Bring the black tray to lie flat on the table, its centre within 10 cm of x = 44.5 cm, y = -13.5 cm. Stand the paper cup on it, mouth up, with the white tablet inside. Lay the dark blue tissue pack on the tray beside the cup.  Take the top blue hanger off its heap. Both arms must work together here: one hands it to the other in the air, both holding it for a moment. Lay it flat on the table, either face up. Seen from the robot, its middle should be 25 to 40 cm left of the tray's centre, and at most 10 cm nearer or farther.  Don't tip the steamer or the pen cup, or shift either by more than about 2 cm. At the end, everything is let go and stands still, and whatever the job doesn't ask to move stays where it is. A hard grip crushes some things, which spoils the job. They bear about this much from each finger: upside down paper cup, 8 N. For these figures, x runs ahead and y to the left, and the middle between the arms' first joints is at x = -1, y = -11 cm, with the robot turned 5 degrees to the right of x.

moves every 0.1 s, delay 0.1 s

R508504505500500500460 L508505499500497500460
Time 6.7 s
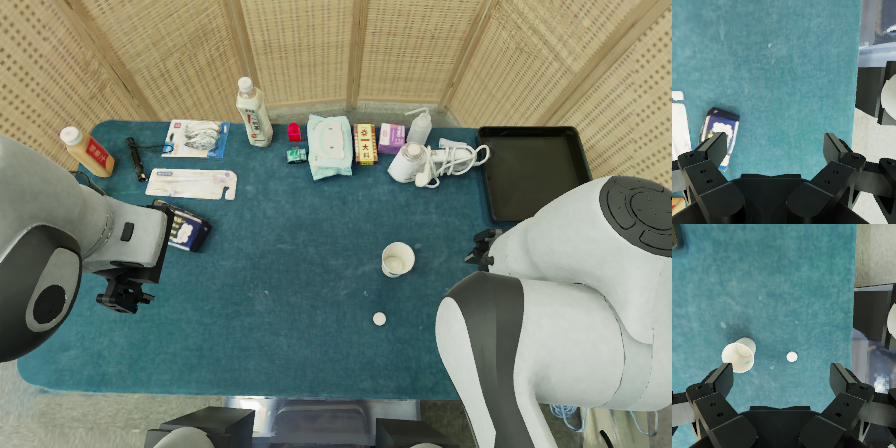C570 R553646277498600502493502400085e547562158 L428645283501600501494501400085e421562164

R516508509501500500460 L516509498500494500460
R534518519501499500460 L533519497500488500463
R544523525501498500460 L543524497500484500473
R552527530501499500467 L552530496500482500482
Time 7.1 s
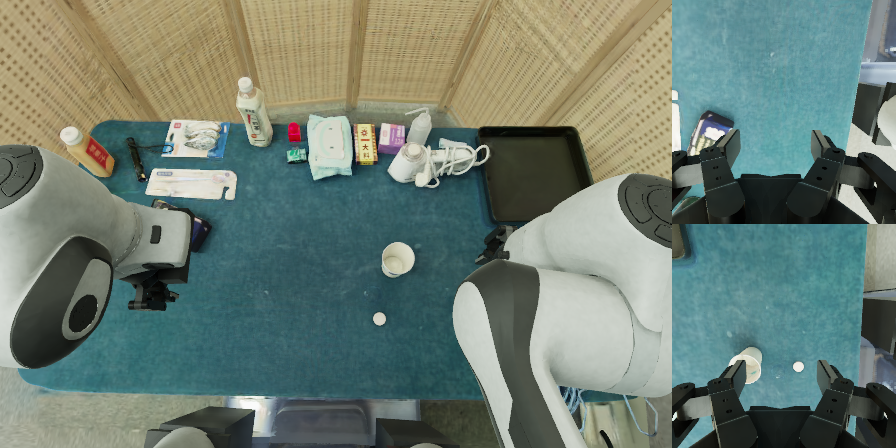C570 R562650281498600503493503400059e547559164 L437649282500600501507501400058e422561165

R553527532501499499476 L554531496500480500491
R553527532501498499485 L555531495500479500500
R553527532501498500494 L555531496500479500500
R554527532502498500500 L555531496500480500500
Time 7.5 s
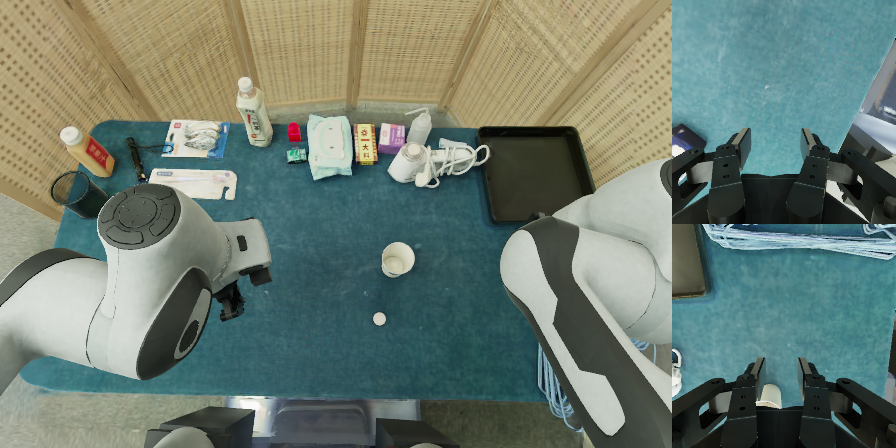C570 R584662293499600505495505400030e552555185 L459662280500600500536500407045e426559171

R554527532 L554531496500480500500
R552528532502499500500 L555530496500480500500
R553528533 L556530496500480500500
R553527532502498500500 L555531496500479500500
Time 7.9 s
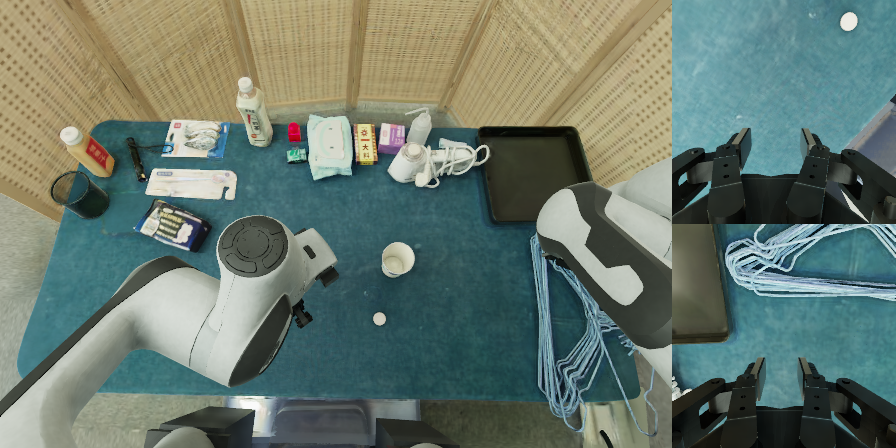C570 R607673306499600507497507400030e558556208 L481675277500600500562500422045e432556184

R554527532 L554531497500479500500
R553527532502498500500 L554531497500480500500
R554528533 L555531497500480500500
R552526532502499500500 L551530498500481500500
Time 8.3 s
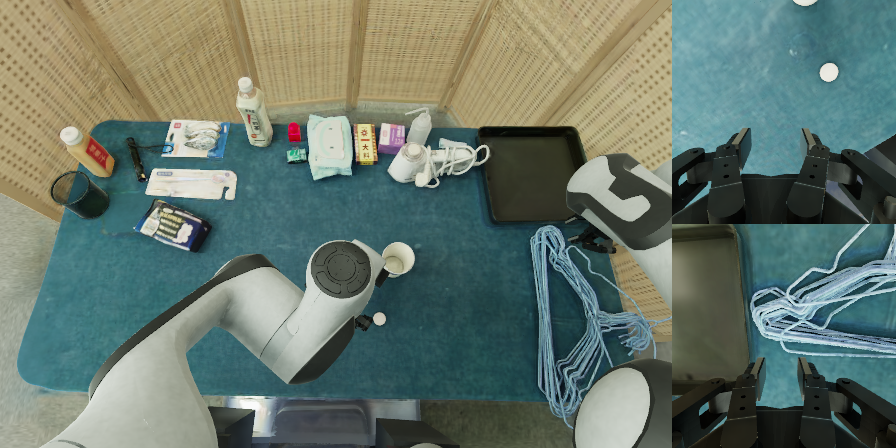C570 R629685318500600509499509400030e565565230 L504687274500600500583500444045e438555204

R529515520 L530518500500489500500
R528514519501499501500 L531517500500489500500
R523511516 L527513499501488501500
R531516518501499500500 L533517496500490501500
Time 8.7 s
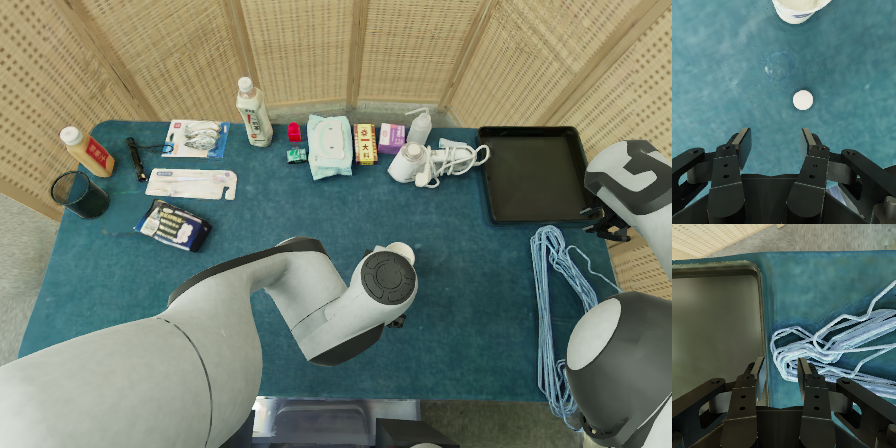C570 R643692327500599511500511401030e572575242 L518696273500600500593499462045e440559224

R520514511 L519513500500493500500
R511506510 L510507504501495500500
R505501506 L507504499501497500500
R503502501 L504502499
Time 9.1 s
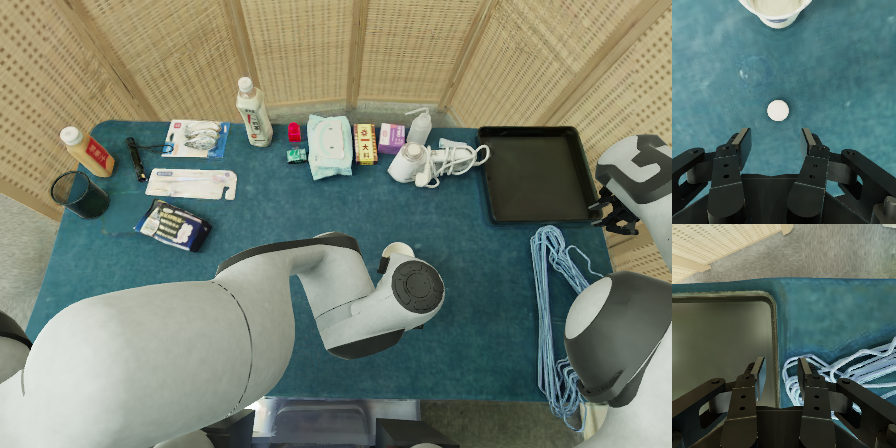C570 R651696331500599512501512401030e577582247 L526700272500600500596500471045e443564233

L500500502
L499500502
hold
hold
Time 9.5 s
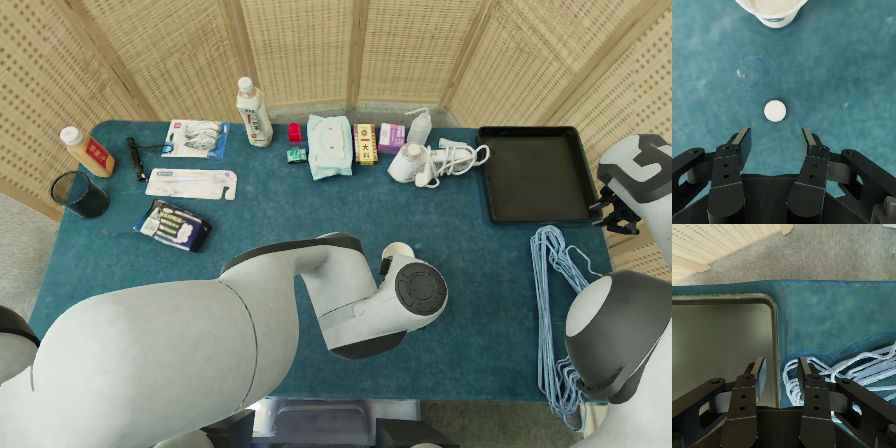C570 R652697331500599512501512401030e578583248 L526700272500600500596500472045e444565235

R500514504500498500500 L499518501
R501528508 L499536502
R503537510 L500547501
R503534509500499500500 L501541503
R502525507 L502523505
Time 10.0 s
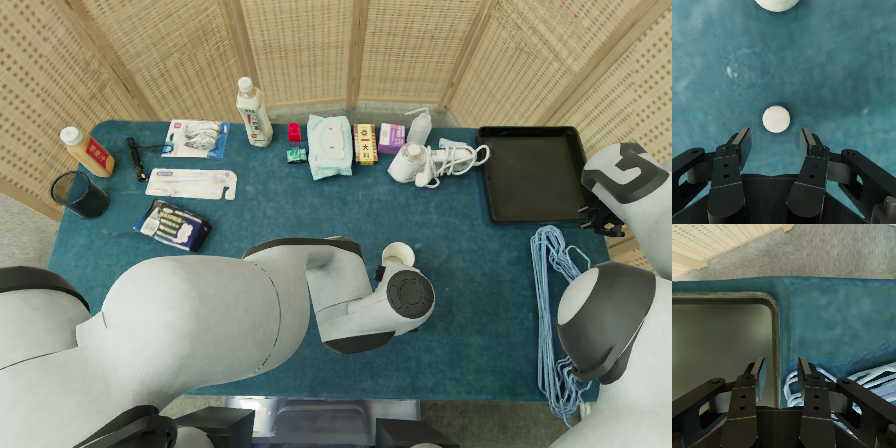C570 R652708333500599511503511401030e580589252 L525714272500600499596500472045e448570242

R501523506 L502514502
R501521504 L502507500
R501518503 L501503501
R501507503
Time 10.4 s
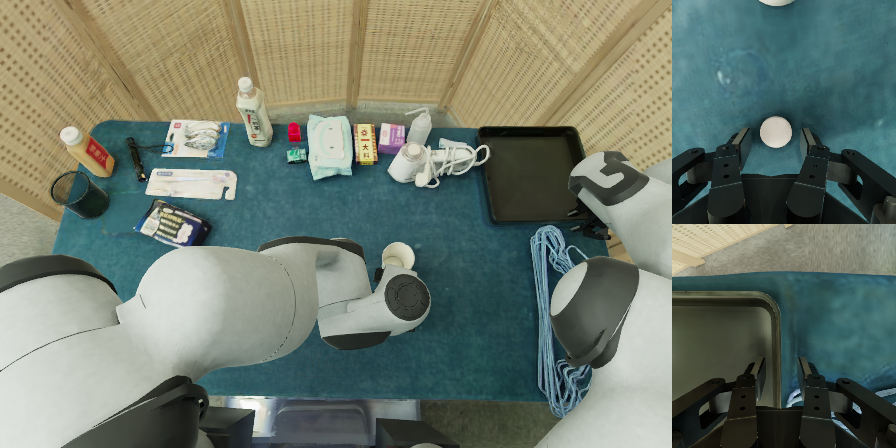C570 R652717335499599511504511401030e582594255 L526720273500600500596500472045e451574246

R501501502
hold
hold
hold
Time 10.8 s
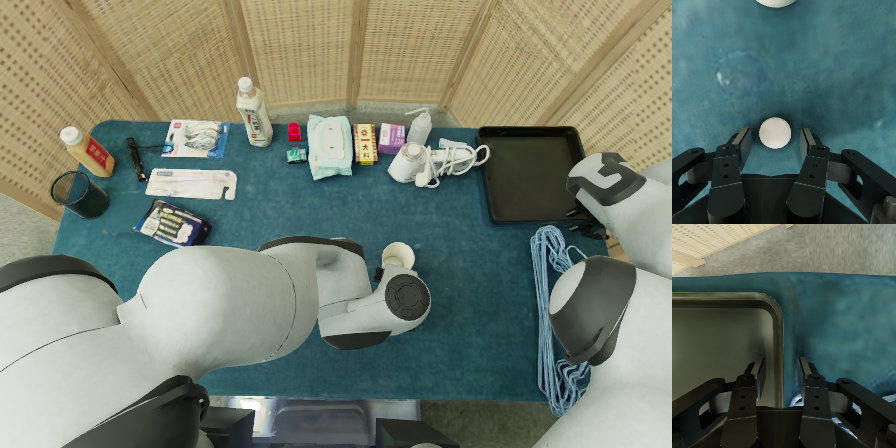C570 R652718336500599512504512401030e583595255 L526720273500600500596500472045e451574246

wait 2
R500501500500500500470 L500500500500500500460
R500501500500500500470 L500500500500500500460
R500501500500500500474 L500500500500500500460
R501501500500500500483 L500500500500500500468
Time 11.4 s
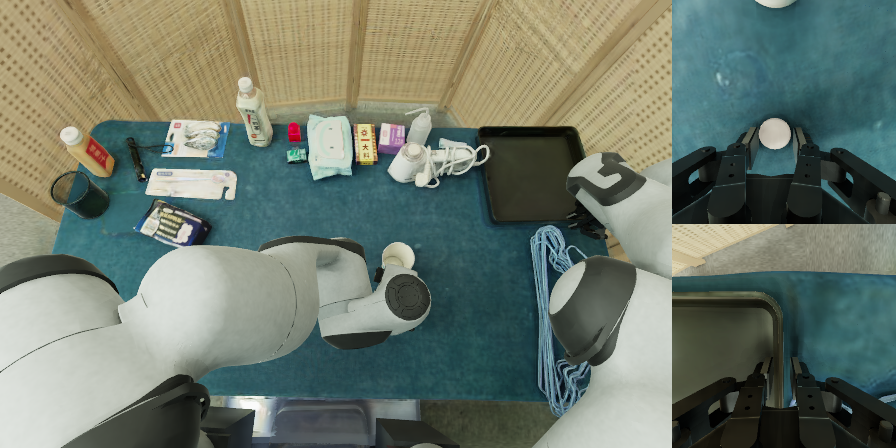C570 R652718336499599511504511401012e583596255 L526720273500600500596500472029e451574245

R510497501501500500493 L498485500499500501474
R519494501 L498469500499500500474
R517476501 L487447503502506497474
R506460502 L473439505505512494490
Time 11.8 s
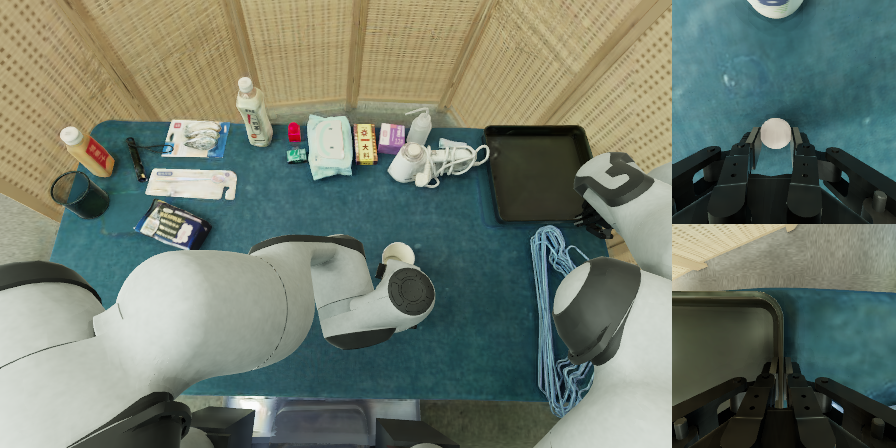C570 R657717335500599512503512401004e584595254 L526712274501600500595499470026e448570241

R495447499 L459455505506516490490
R495468496 L463478506506514491490
R498472491 L473492502504512492490
R501487495 L472489505505513492490
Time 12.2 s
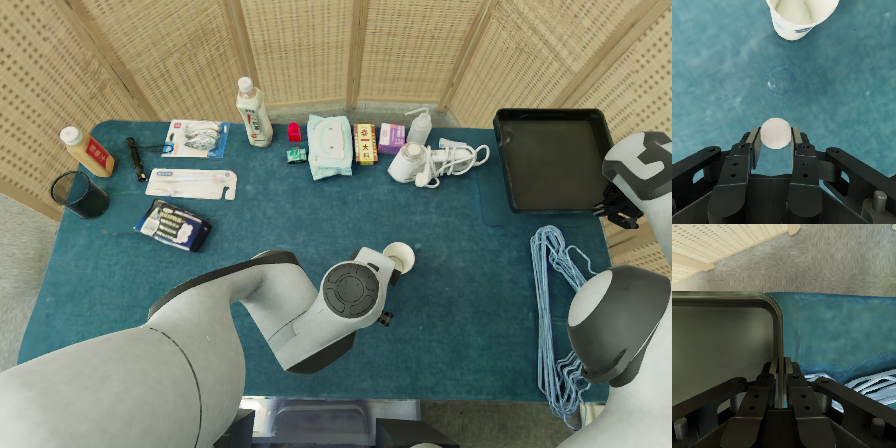C570 R657700335499599513504513401004e582587249 L512696277513599508587493452026e438558219

R492475479 L453478512510521488490
R483471461 L432474516514528484490e490492434
R475477440 L417468520517536479490e477494436
R473484436 L403459525521543474490e467495436
